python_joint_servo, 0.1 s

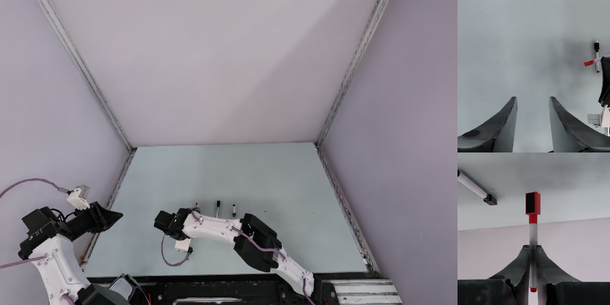R joints 69 132 109 -57 33 -103, 287 106 94, 57 -6 -82, 19 98 6, 8. L joints 50 59 53 -56 55 29, 223 374 216, 82 -31 -48, -11 -91 41, 33. Camera -86 -54 864, 68 2 -74, -1 -100 -3
right.servo_j([1.203, 2.304, 1.909, -0.999, 0.573, -1.798])
right.gripper.move(0.008)
left.servo_j([0.877, 1.029, 0.933, -0.976, 0.968, 0.500])
left.gripper.move(0.033)

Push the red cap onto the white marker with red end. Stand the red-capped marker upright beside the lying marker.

right.servo_j([1.184, 2.345, 1.876, -1.003, 0.587, -1.803])
right.gripper.move(0.000)
left.servo_j([0.901, 1.020, 0.968, -0.909, 0.925, 0.410])
left.gripper.move(0.034)
